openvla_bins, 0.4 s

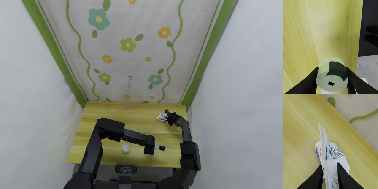R 220 193 1279, -39 -7 92, 69 -68 24, 23. L 54 415 1087, -1 63 78, -15 77 -62, 45. Camera 1219, 1 -62 -78

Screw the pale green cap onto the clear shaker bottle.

116 118 107 128 128 128 0 102 100 117 130 103 95 0
